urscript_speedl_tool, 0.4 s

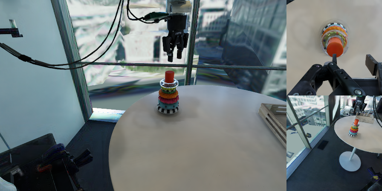R 129 180 653, 1 100 0, 73 -1 68, 56. Camera 428, -1 48 88, 100 3 0

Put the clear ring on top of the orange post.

speedl(in_tool([0.000, 0.000, -0.048, -0.01, 0.00, 0.00]), a=5)
rq_move(1)
